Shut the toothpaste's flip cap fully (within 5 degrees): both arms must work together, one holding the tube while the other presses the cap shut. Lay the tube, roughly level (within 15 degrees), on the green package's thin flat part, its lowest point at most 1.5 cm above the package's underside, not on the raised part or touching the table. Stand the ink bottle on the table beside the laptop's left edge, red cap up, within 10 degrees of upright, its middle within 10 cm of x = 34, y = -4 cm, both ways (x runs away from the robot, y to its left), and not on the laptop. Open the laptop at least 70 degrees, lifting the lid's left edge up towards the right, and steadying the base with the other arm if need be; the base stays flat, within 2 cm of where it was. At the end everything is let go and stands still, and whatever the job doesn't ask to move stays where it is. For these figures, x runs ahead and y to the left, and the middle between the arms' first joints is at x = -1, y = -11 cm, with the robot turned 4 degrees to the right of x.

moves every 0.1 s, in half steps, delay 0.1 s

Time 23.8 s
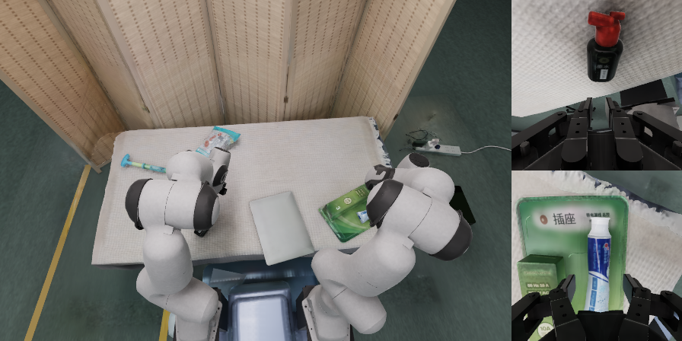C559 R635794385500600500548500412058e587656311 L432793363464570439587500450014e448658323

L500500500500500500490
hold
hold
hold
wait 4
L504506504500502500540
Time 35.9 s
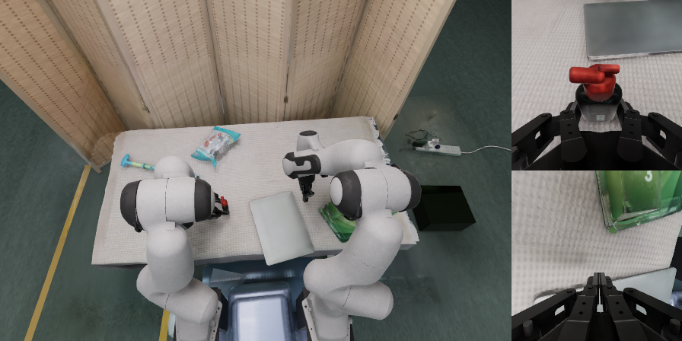C559 R551801393505592460526460412001e570662332 L459805386570570512517500402044e444659325

L498502498500500502540
L498500500500500502534
L488484499502500500526
L480470498502500500518
L474440496502500500509
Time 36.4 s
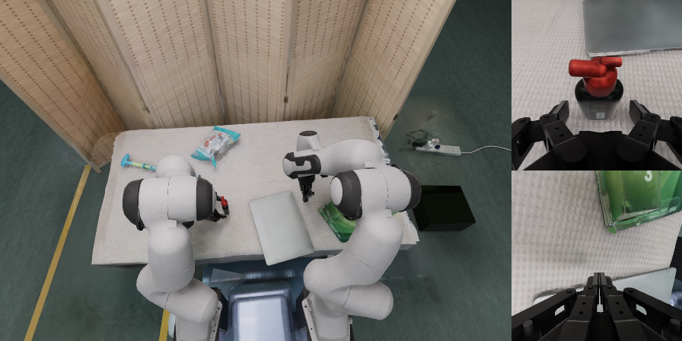C559 R551801393505591460526460412001e570662332 L458807386570571512517500402080e444660326

L471410491
L475374486493500505500
L482350478487500511500
L497332472482498518500
L511322467480498522500
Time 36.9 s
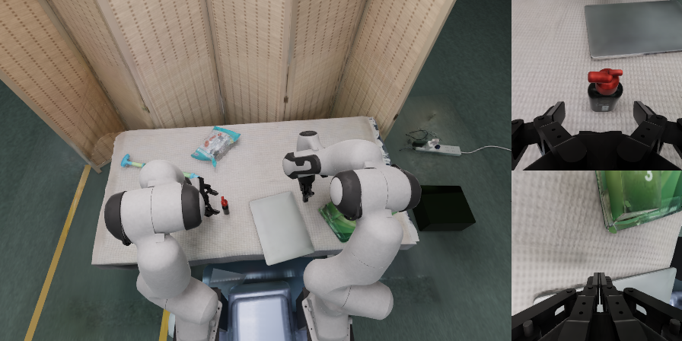C559 R551801393505592460526460412001e570662332 L452794388566575507515497401085e438654314

L530318461477498526500
L542318456477498528500
L561328450475498532460
L570338444471498533460
L590398442468498537460
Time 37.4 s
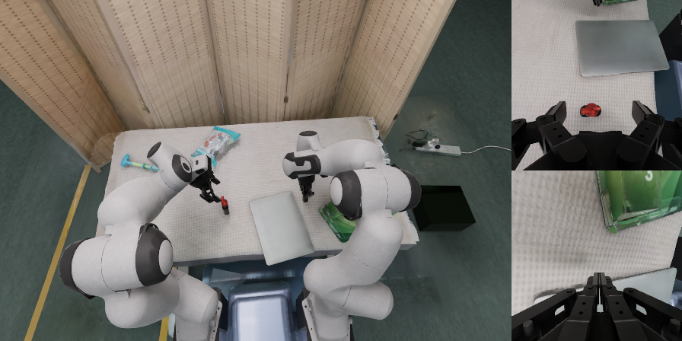C559 R550801393505592460526460412001e570662332 L460762385552585495513485402077e428649286

L604456446468498539460
L591544452466498541460
L574608463466500543460
L542646476466500543460
L523662492468500543461
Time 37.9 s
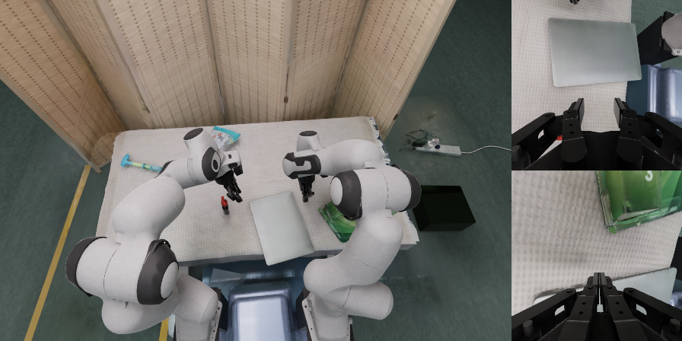C559 R551801393505592460526460412001e570662332 L480759376535591478516471406034e433649285

L510660503472500542470
L503650508474500540479
L499636512481500534488
L496624516487500529500
R494514499 L494606516494500522500
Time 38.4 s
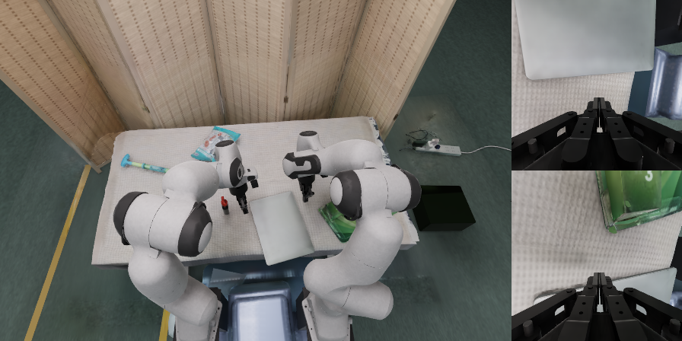C559 R551801393505592460526460412001e570662332 L483788373517590460521457412001e447653310

R490530501 L493592515498500516500
R490544501 L493570513501498512500
R490556501 L495554512503498508499
R490558503 L499542510504498504499
R492558503 L505534511
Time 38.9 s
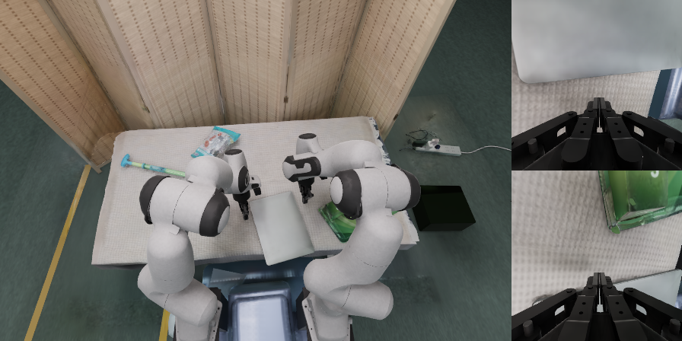C559 R550804392505592461526461411001e571663333 L483805374510590458524456413001e455660323

R493548505 L505528511
R493538507 L505526511
R493528509 L503516510
R493520509 L501506508e497504506
R493516511 L501498508e494498501
